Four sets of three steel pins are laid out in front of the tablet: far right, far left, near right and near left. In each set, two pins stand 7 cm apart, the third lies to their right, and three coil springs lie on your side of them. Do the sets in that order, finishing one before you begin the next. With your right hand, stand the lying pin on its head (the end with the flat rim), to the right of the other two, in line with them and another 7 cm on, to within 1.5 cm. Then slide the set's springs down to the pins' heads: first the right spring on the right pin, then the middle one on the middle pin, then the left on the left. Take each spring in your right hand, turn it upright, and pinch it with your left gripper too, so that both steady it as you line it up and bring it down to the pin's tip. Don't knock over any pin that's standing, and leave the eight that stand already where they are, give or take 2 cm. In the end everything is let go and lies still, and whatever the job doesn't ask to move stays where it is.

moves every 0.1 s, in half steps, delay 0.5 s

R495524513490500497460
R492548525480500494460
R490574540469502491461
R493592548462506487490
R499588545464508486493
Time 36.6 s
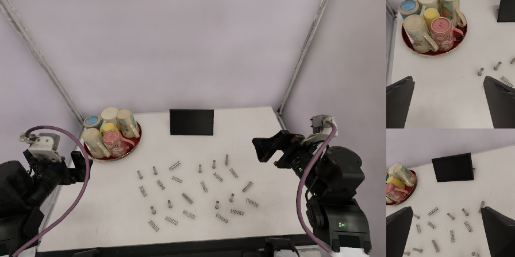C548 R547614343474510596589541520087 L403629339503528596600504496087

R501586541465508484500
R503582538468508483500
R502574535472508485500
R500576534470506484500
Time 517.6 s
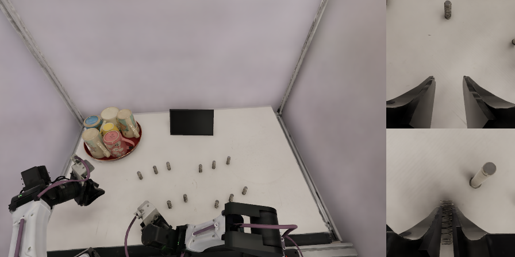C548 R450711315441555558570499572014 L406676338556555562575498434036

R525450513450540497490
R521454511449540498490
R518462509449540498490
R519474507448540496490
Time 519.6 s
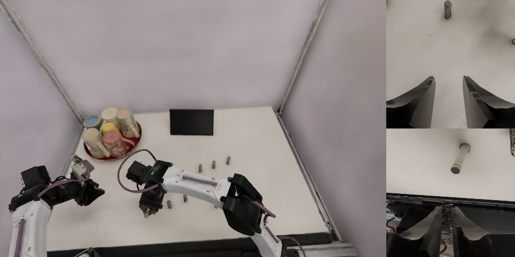C548 R450692321472596507594528481014 L406676338556555562575498434036

R509484505450534497490 L578492475
R509484505452532497490 L587496471
R506480501459528497490 L567502479496492498500
R504484500465524498490 L560506484495488497500
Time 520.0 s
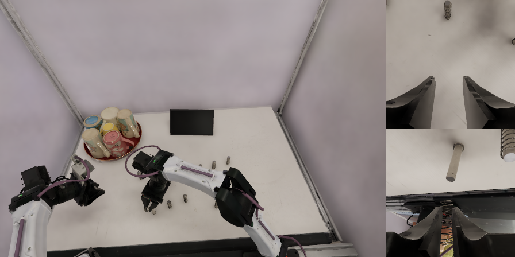C548 R450693324474596488589519458014 L406676338556555561575498434036

R503486499470520498490 L560508488494486499500
R504486500474518498490 L554510492494486499500
R504484500480514499490 L560508493497486501500
R505482498486510497490 L557508498498480499500
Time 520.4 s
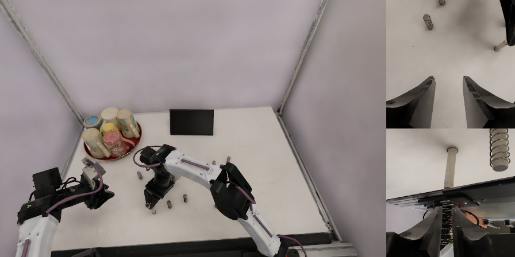C548 R451695327472592473581508442014 L419673334559554560571501429036

R506478497490508497490 L549512501499480502500
R506480497492506498490 L546512506500480500500
R508480497492506498490 L533510515503476499500
R506480497492506498490 L531510518504478500500
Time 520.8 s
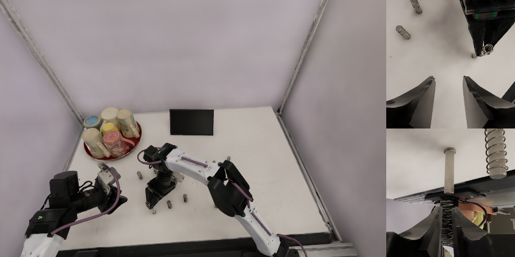C548 R451697327470589466577501436014 L430673330561555557569499427036

R508480497492504498490 L529510517504482500500
R507482499495504497490 L518506521505482498500
R504484500 L512508524505484498500
R500490500 L509514522505486498500
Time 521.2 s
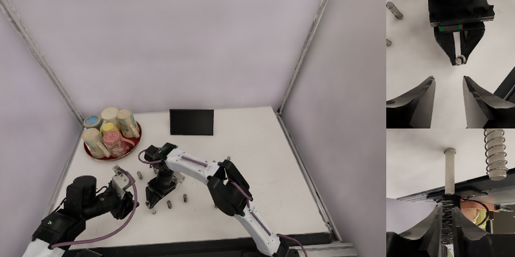C548 R450697328469588464576500435014 L442674326560557556569498427036

R499494497 L512514520505490498500
R498496499 L513514518505492498500
L513512518505492498500
L513512518505492498500
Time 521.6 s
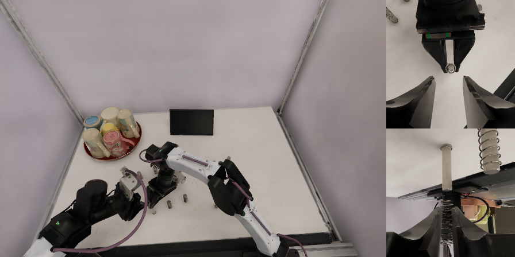C548 R451695327469587462574497433014 L447675325559557558571499430036

L510508516505492498500
L505506516505492498500
L501502516505494498500
L499502515504494500500
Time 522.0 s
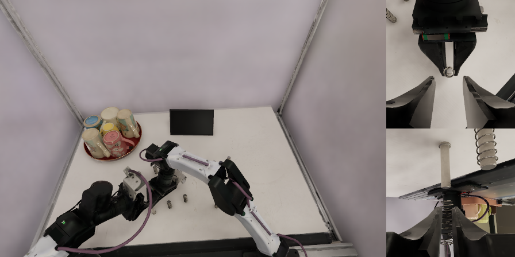C548 R451695327470587461574496433014 L448677326557557559572498431036

L500504513504494500500
L501502512504496500500
L499502511504496500500
L501500507
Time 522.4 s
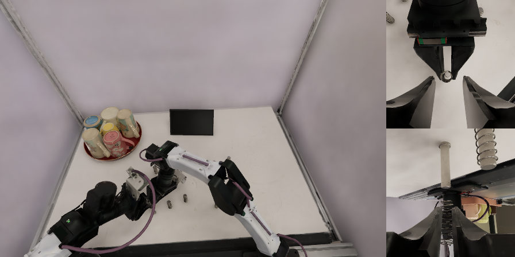C548 R451695327470587461574496433014 L450679327557557559573498432036

L500500504
hold
hold
hold
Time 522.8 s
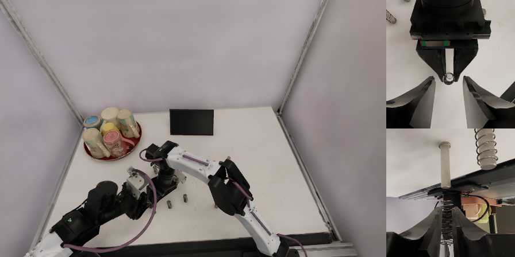C548 R451695327470587461574496433014 L450679328556557561574499433036

hold
R501502503 L501514498
R503504504 L503524499
R503504504 L503524499
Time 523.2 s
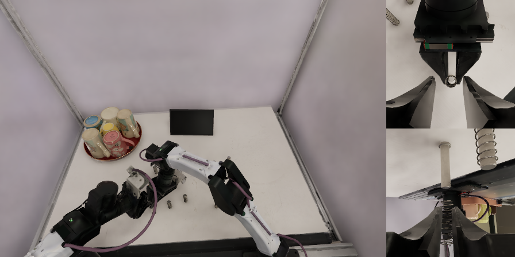C548 R451695327470587461574496433014 L450679329555556562575500434036

R502504501 L502518501
R502504501 L503510504
R502504501 L503506504
R502504501 L503504504
R502504501 L503498504504500497492
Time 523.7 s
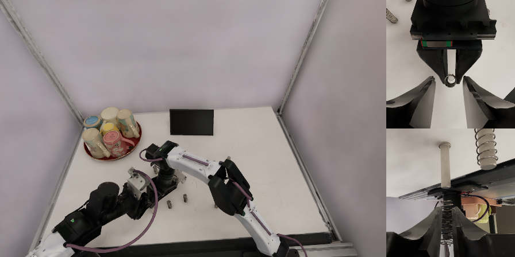C548 R451695327470587461574496433014 L450682328555557561575500434036

R502504501 L503496504504500497492
R502504501 L502498501501500498487
R502504501 L500496500501500498492
L500494500501500498486
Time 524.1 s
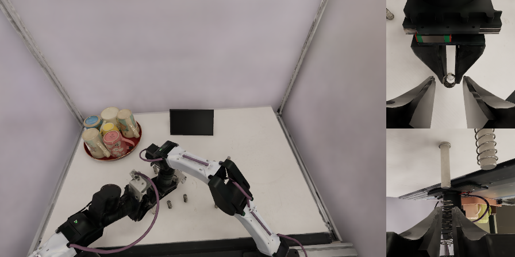C548 R451695327470587461574496433014 L450684328555557561575500433036

L500494500501500498491
L500494500501500498494
L500494500
L500496500
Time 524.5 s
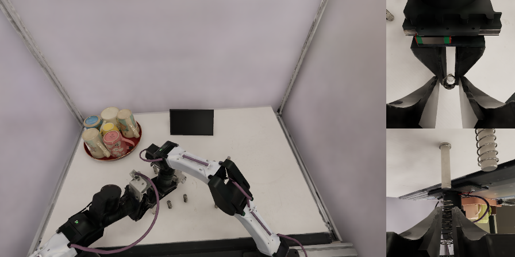C548 R451695327469587461574496433014 L450685328555557562575500433024

L500496500
R502506501 L500502500
R502512501 L502508501
R504516502 L502512501
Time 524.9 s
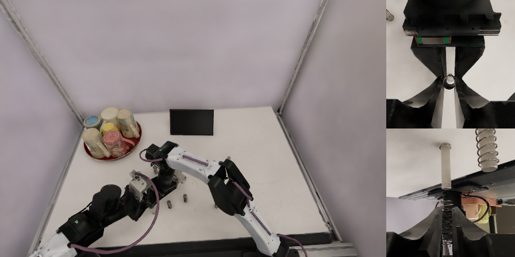C548 R451695327469587461574496433014 L450685328555557562575500433015

R504518502503500499490 L502512501
R503512504 L502508501
R504508505 L504502502
R504504505
R504504505
R504504505 L503498504
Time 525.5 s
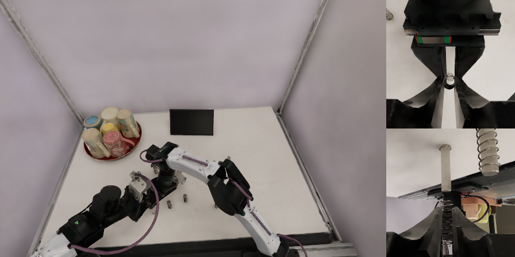C548 R451696327469586461574496433014 L450686328555556562575500434015

R504504505
R504502505
R503502504
R504502502
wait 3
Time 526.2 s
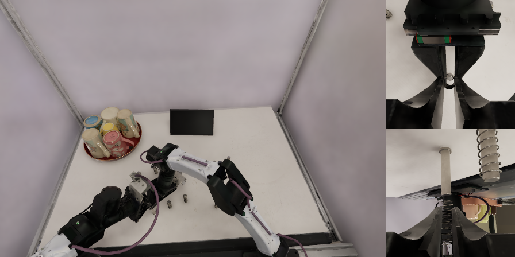C548 R451697327468586460574496433014 L450687328555557561575500434015

hold
hold
R504502502 L502500501503500499500
R505504503 L503500504
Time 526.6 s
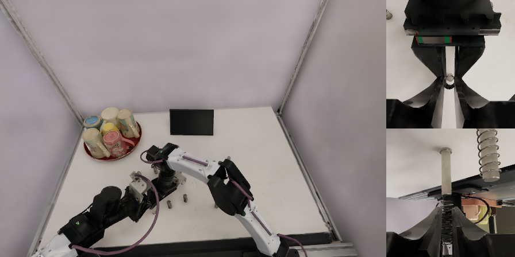C548 R451697327468587461574497433014 L450686328555556562575500434015

R504504502 L503502504
R502506501 L501502503
R502504501
R503504499
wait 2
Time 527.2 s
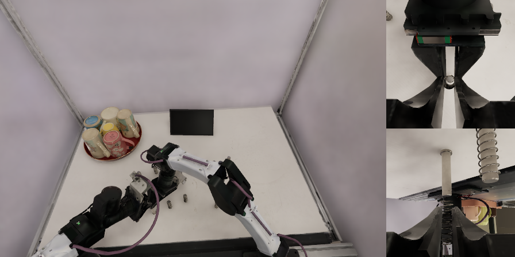C548 R452697328469587462574497433014 L451687329555556562575500433015

hold
hold
L500500500
L500502500
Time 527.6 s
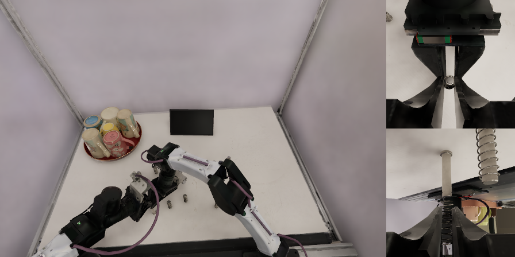C548 R452698328469587462574497433014 L451687329556555562575500433015

R500504500 L500504500499500502500
R500506500 L500506500
R500508500 L499508502496500503500
R500510500 L498510499
R498510499499500497490 L498510499
R498510499 L498510499496500503500
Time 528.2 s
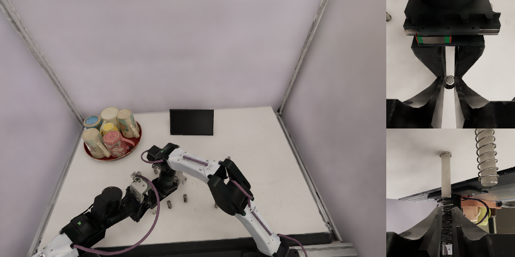C548 R452698328469587462574497433014 L451687329556555562575500433015

R498508499 L496510498
R498508499 L498508499
R496508498 L496508498
R496508498 L496508498
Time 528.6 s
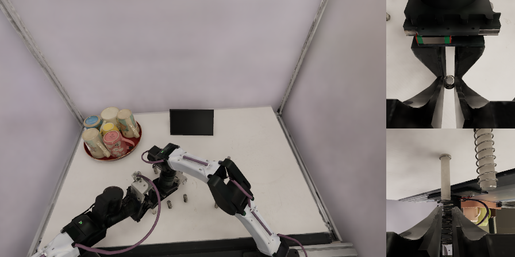C548 R452699328469587462574497433014 L451688329555556562574500433015

R496508498 L496508498
R496506498 L496508498
R496506498 L497506496
R496506498 L497506496
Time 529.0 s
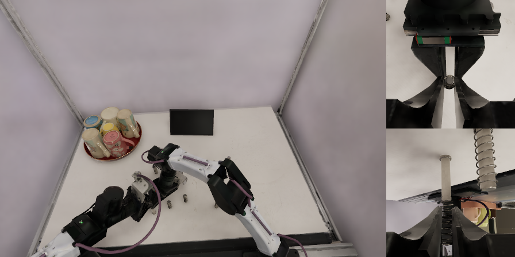C548 R452699328469587462574497433014 L451688329555556561574500433015

R496506498 L498506495
R496506498 L498506495
R496504498 L497506496
R496504498 L497504496
R496502498 L497504496
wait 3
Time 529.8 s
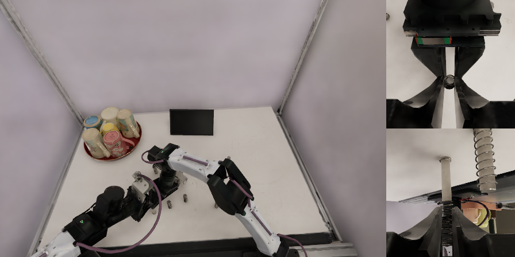C548 R452699328469587462574497433014 L451688329555557561574500433015

hold
R496498498497500501490 L492518494493500505500
R494498495492500503490 L486536488486500509500
R495502493493500501490 L487538486486500511500
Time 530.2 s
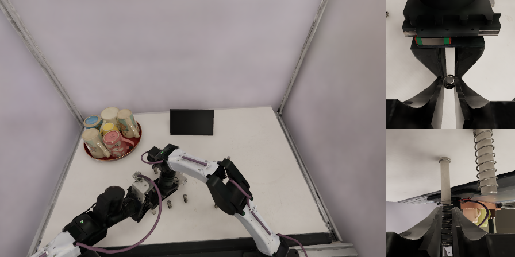C548 R452700328470587461574496433014 L451689329555558561574500433015

R498502495493500501490 L489540486486500511500
R501498494 L489536486486502511500
R500494496 L491534486488500510500
R502490496496500503533 L492530489489500508500
R502486496496500503533 L493528492492500507500
R501482498496500503530 L494528495492500507500
R501478498 L496524495495500504500
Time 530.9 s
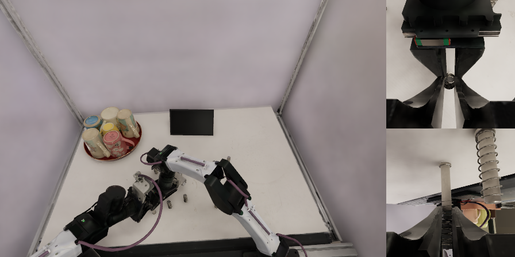C548 R452702327471587460574495433014 L450691329554560560575499434015

R505466503 L498522499
R510458507 L500520500499500502500
R519452516 L503520504
R527446525 L504520505
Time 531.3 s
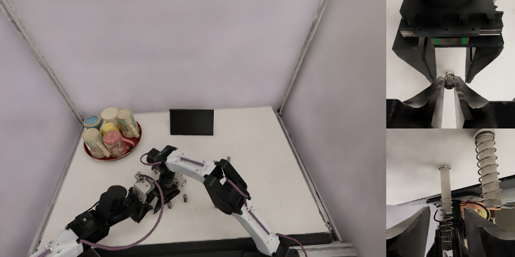C548 R452702327471587460574494433044 L450692328553562558575499434015

R535450532 L503522504
R541456535 L503522504
R557458525500494500500 L501520503
R570458516504490497500 L501520503
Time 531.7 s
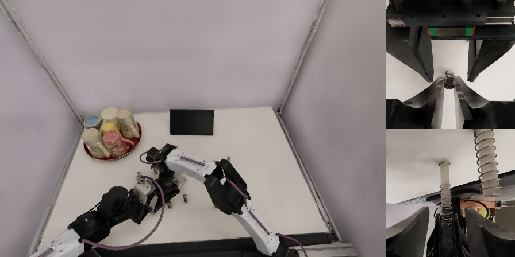C548 R452700327471587459574493433046 L450695328552563557575498434015

R588462508509486496500 L500518500
R600458502515484497500 L498516499499500502500
R605450498519482499500 L498514499
R605444498522482500500 L498510499
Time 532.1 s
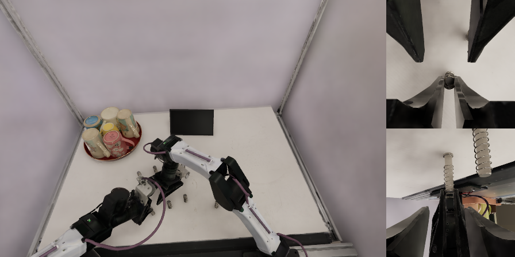C548 R455694333470587460573494432046 L450698328552564557575498434015

R604446500525480500500 L500508500
R606458499523480499500 L500508500
R608464500524480497492 L500506500
R610468501524480497492 L500506500
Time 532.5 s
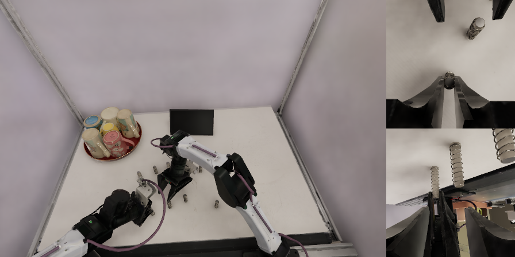C548 R467694336476589460576491435046 L449701327552564557575498434015

R610468501524478497494 L500506500
R608470500526478498500 L500502500499500502522
R608472500527478496500 L499500502499500502522
R608476500527478496500 L499498502499500502517
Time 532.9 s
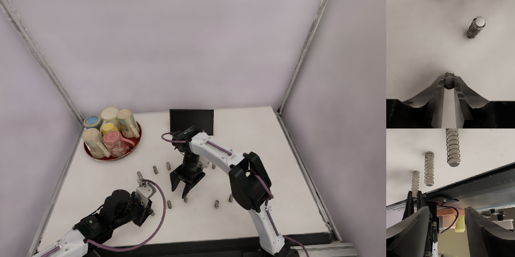C548 R481689337481592467580495441045 L449701327552564557575498434015

R606476503529478497500 L499494502
R605480505529476497500 L500492500
R605482505529476497500 L500488500
R605484507530476495500 L500480500
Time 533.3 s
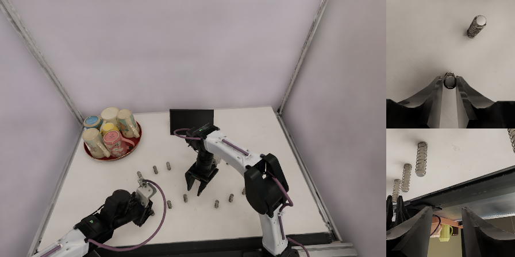C548 R496687337486595473584497447038 L449702327552565556575498434027

R605486507530476495500 L499470502
R605488507530476495500 L499458502
R604488509530476495500 L497446501
R604490509531476493500 L496442495
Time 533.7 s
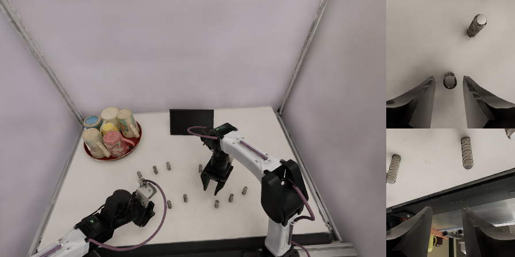C548 R511685337492598481588498453038 L449702327551565556575498434036

R602490508531476493500 L491446491
R602492508531474492500 L486450484
R602492508531474492500 L482454479
R603492511531474492500 L478456477
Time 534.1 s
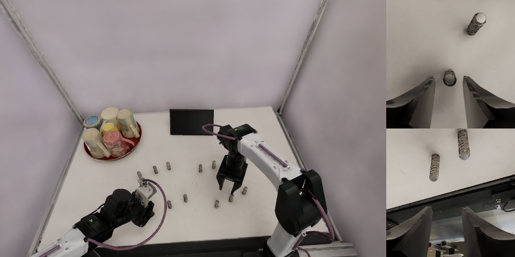C548 R526684337495599490592500460038 L449700327551566556575498434036

R603492511530474491500 L469454482
R602494512530474491500 L462452487499502502500
R596494511530472491500 L460454490
R584496512528474490500 L448454496498508499500
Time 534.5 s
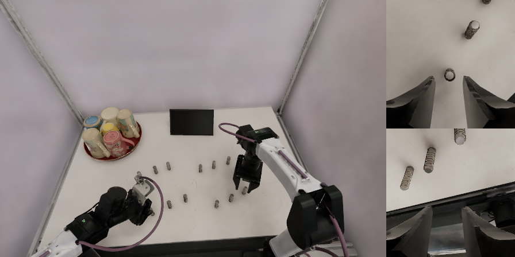C548 R541683337499600500594501467038 L448694326552564557575499433036

R574494514528474490500 L437456499498514499500
R562494514525476491500 L434458502498516499500
R543496513522482493500 L439462500500522500500
R523496512518486496500 L454466497499528497500
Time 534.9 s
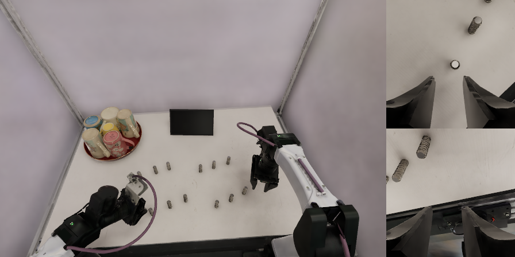C548 R556682338501600509597501474038 L444688325550564558576499435036

R508496511514490498500 L463474497499530497500
R503496511513492500500 L473478495498528495500
R502496510513496500500 L492480489500526496500
R502496510513496500500 L499478488503524495500
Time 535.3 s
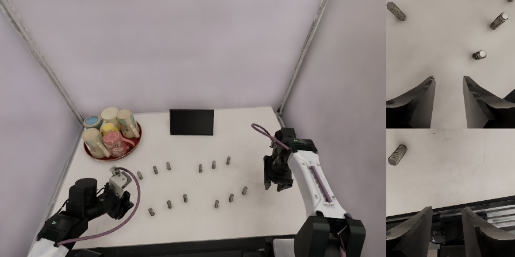C548 R567682338503599517598500482038 L431682329547563561579500439036

R501496507511498501500 L500478491503520495500
R501496507508498502500 L496478495501516494500
R499500506 L493478496501512494500
R498502504 L496482495499512493500
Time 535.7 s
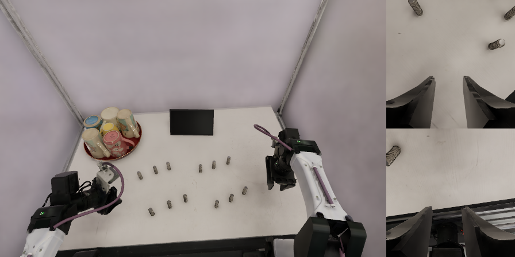C548 R569682338504598518599499486038 L422680331550565558576500435036

R497502501 L498482495499510493500
L498478495502510492500
L503478495502510492500
L506480492502508492500
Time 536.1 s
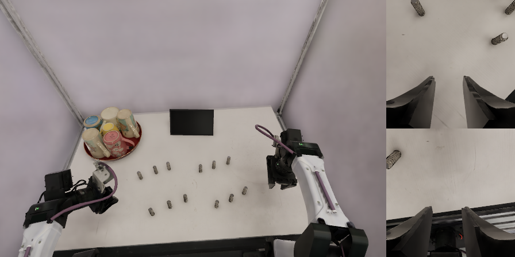C548 R570681339504597523599499487038 L419678332553564556572501431036

L512482490500508491500
L514482489499506493500
L514482491499506493500
L514482491499506493500
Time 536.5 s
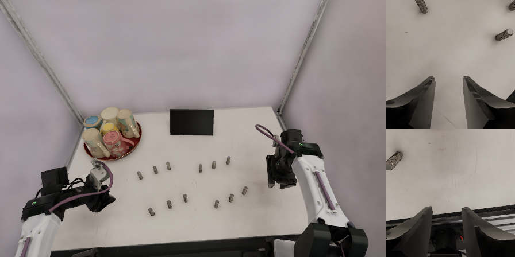C548 R570681339503597524599500487038 L416678333554565554571501430036

L513484493499504493500
L510492494498504495500
L505498494
hold
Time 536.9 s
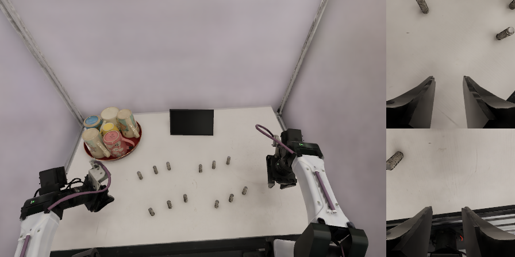C548 R569681339503597524599500487038 L416678333554564554570501429036

hold
hold
L496500503
L496500503
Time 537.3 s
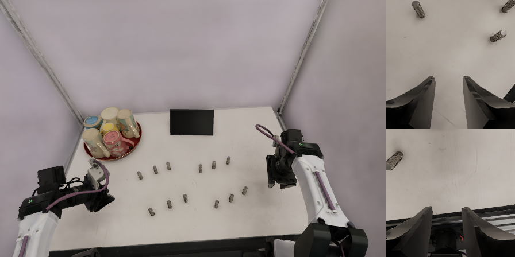C548 R569681339503597524599500487038 L417676332557563553568499427036

hold
hold
hold
hold
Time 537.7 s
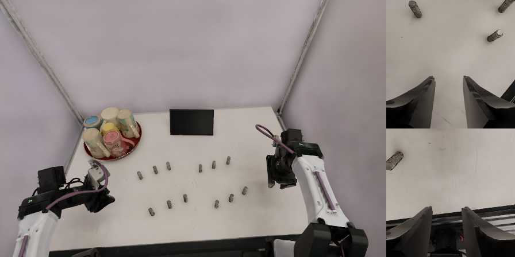C548 R570681339503597524599500487038 L418676331558563552568498427036

hold
hold
hold
hold
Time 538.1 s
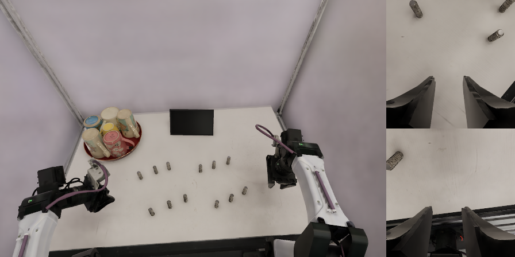C548 R570681339503597524599500487038 L417676331558563552568498427036

hold
hold
hold
hold
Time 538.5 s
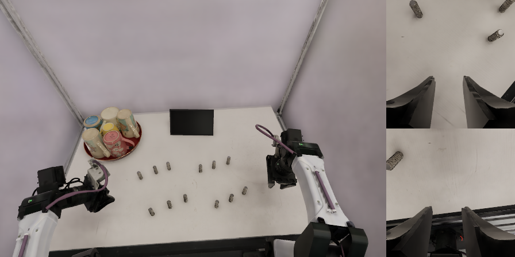C548 R569681339503597524599500487038 L417676331558563552568498427036

hold
hold
hold
hold
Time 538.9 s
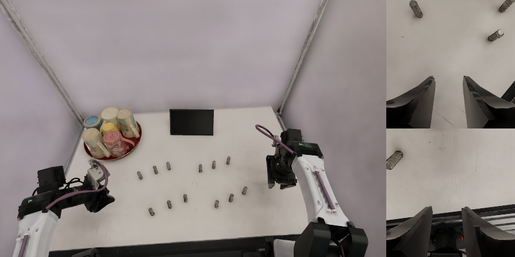C548 R569681339503597524599500487038 L417676331558563552568498427036

done
